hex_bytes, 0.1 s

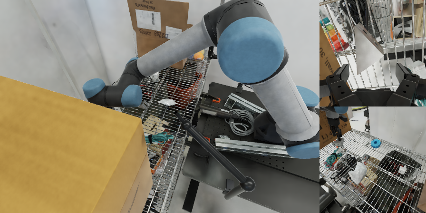R -193 691 385, 13 98 -18, 55 8 83, 73. Camera 770, -1 77 64, 100 1 0

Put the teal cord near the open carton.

72C8B581A79B7FA6F222E
